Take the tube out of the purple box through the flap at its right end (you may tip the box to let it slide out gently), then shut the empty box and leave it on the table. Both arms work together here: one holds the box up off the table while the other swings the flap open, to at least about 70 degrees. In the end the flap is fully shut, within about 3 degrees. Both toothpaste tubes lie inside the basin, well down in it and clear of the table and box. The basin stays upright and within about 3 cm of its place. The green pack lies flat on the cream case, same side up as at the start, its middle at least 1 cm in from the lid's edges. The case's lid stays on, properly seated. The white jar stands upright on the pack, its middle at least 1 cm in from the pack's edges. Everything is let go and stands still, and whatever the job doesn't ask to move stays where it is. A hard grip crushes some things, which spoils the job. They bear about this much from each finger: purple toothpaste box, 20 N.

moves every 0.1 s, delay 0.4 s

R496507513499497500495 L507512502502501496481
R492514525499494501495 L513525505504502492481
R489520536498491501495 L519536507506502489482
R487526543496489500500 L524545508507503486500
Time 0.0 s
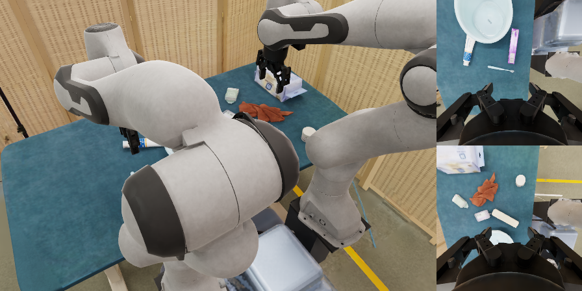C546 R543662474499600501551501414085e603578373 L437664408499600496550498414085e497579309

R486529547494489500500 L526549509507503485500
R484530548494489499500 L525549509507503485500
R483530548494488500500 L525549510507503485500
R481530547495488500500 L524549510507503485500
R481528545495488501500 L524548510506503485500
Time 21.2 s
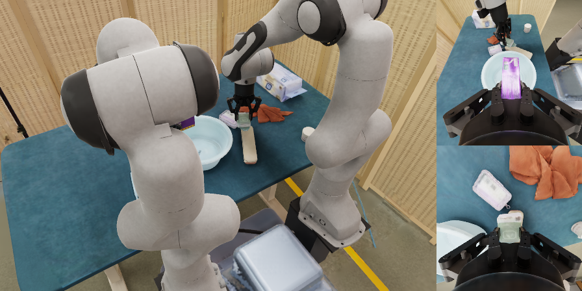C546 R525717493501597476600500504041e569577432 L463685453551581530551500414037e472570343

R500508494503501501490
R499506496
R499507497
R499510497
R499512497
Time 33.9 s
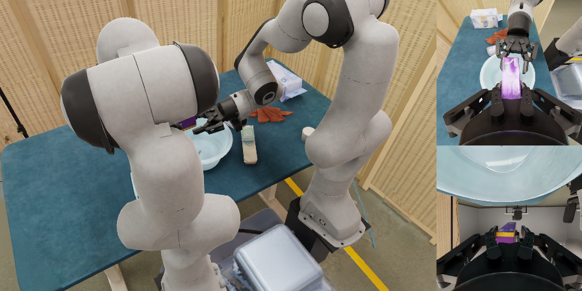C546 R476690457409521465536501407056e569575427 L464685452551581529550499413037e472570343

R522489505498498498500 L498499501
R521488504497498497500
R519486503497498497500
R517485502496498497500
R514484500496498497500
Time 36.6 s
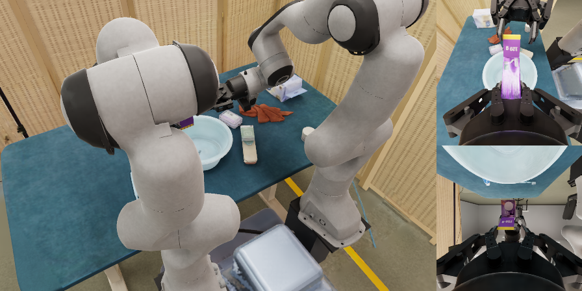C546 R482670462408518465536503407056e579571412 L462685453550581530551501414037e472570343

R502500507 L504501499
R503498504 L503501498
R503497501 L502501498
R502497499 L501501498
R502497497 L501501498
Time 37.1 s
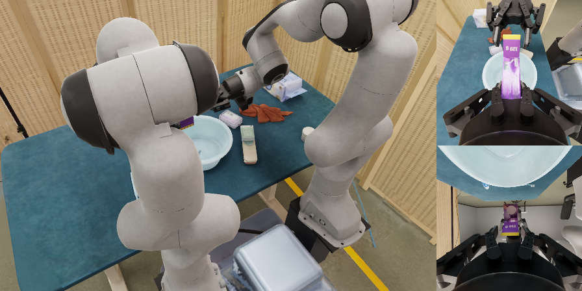C546 R480673464410521462539500408056e577572417 L462685453550581530552500414037e472570343

R501497497 L501501498
R501497497
R502497497
R502497498
R502497498
R502497498
R502498498
R502499498
R502500498
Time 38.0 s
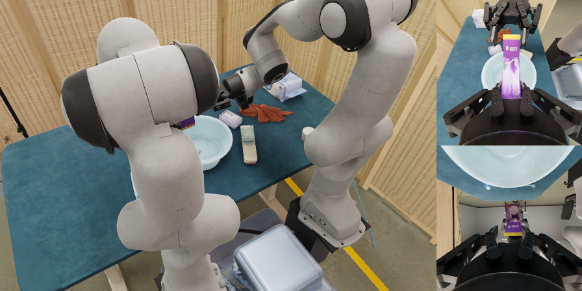C546 R480673465410521463538500408056e577572417 L463685453550581530551500414037e472570343

R501501499
hold
hold
hold
hold
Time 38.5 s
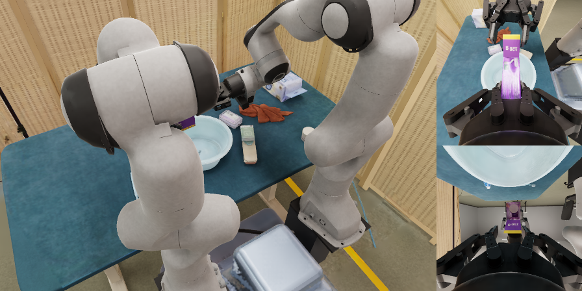C546 R481672465410521463538501407056e577572416 L463685452551581530551499414037e472570343

R512500508
R525500516
R533500520
R539498523 L503509504498500504500
R541496524 L508520508496500508500
R537496521 L511527511494500510500
R537495522 L514537512492499513500
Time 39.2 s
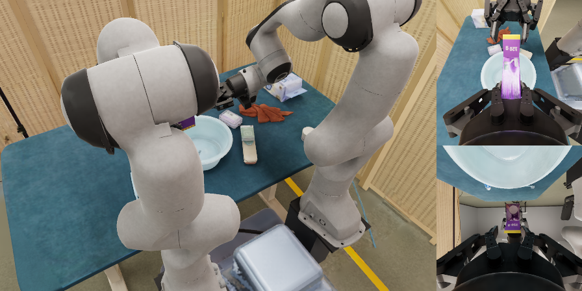C546 R484673466410522463538500407056e578572416 L463685452551581530551500414037e472570344

R537494523 L514542513490499514500
R534494523 L512542512490499514500
R536494525 L510540512490500515500
R537495527 L507538512490500515500
R535496526 L505533514491499514500
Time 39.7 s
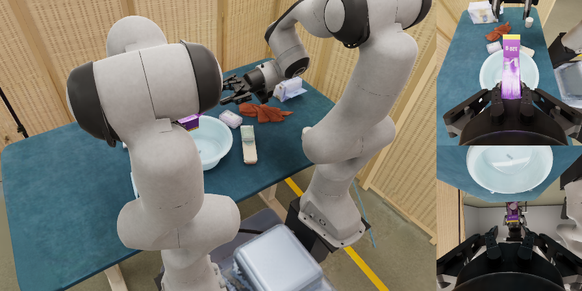C546 R500672474409521464537499407056e581572418 L467690455545585528551501414037e473571347

R523499521499499500460 L505532515491499515500
R511502515499498500460 L504532515492499515500
R502505509498498500460 L503528514493499513500
R499506507498497500471 L502521513494499512500
R498506507498497500487 L501515512494499511500
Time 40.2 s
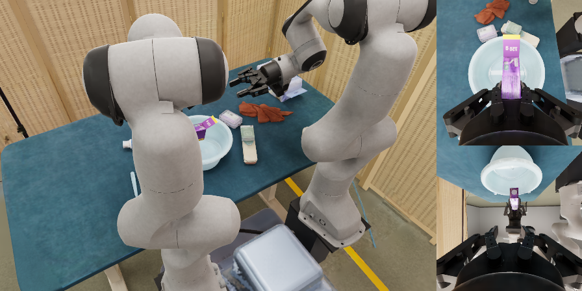C546 R514669481409521465536501407056e584572418 L472703456532593518550500413037e475572357

R498506507498497500500 L500510511495499511500
R499506507 L500507511496499510500
R499505506 L501505510497499509500
R499503503 L500504510497499508500
L500503509496499508500
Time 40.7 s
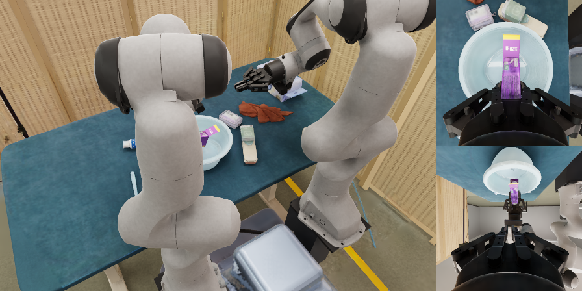C546 R516668482409520465536501407010e585572419 L473710458519598509550499414037e476574365

R499498499 L500503509496500509500
R500497498 L500503509495500509500
R500497498 L500503509495499509500
R501497498 L501503509495499509500
R501497498 L500503509495499510500
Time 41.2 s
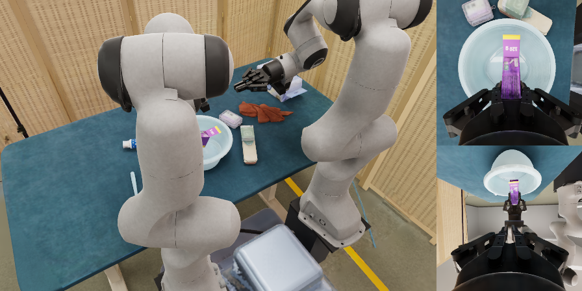C546 R516670484409520462538499408010e584573424 L474710459511599506550500414037e477574366

R501497498 L501502509495499510500
R501498498 L501501510495499511500
R500498498 L502500511494499512500
R500498498 L502500511494499513500
R501499497 L502500512494499513500
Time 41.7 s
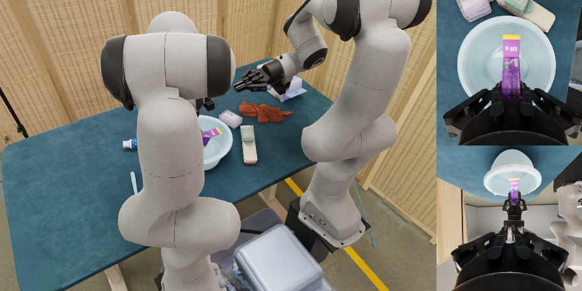C546 R516670484409520462538499408010e584573424 L475709459504600502550499413037e478575367

R501500497 L502501512494500513500
R500501497 L501503511496500510500
R500502498 L499504511498499508500
R500502499 L497505509499499506500
L496505508500499505500
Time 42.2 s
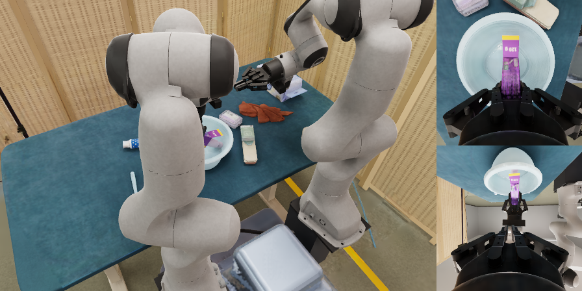C546 R516669484409520462538500408010e584573424 L477708460492600494550499414037e479575368

L496504507500499505500
L496504507500499505500
L498504507500500504500
L499503505
L500502503
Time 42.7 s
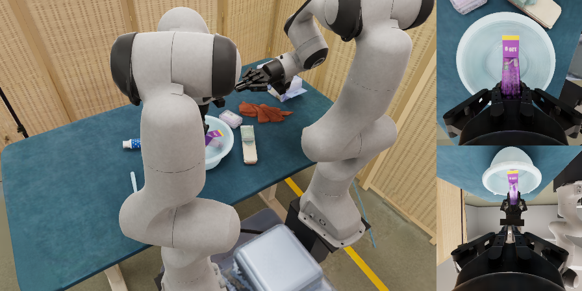C546 R516670483410520462538500408010e584573423 L478707461488599491550498414037e481576370

hold
hold
hold
hold
hold
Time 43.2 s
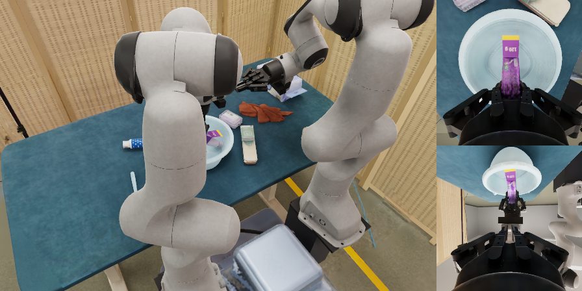C546 R516670483409520462538500408010e584573423 L477709463484598491550500414037e481577373

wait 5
L493499495
L486499491
L480498487
L477498482
L476496479
L477494478
L478492478
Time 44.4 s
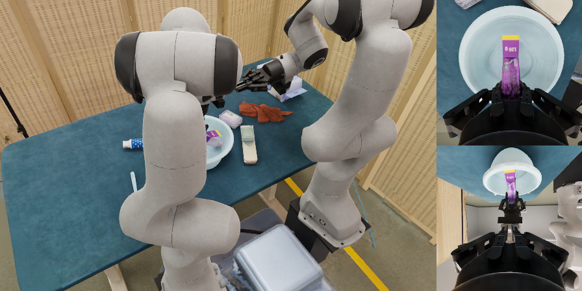C546 R516670483409520463538500408010e584573423 L475709463484598491551500414037e481577373

L478490478501502499500
L479488479500503500500
L480487479
L482484479499503501500
L483482479498503501500
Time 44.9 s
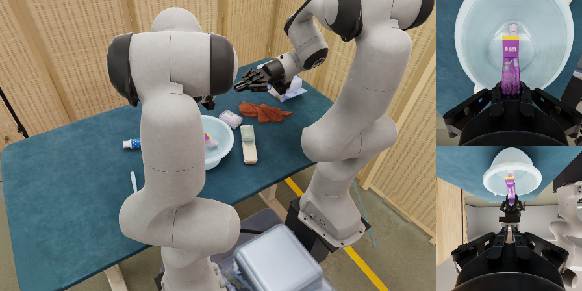C546 R516670483409520463538500408010e584573423 L466708458483598489553500415037e479576370

L486478480
L487477481
L487473481502503496500
L486469480503503494500
L488465480507503488500
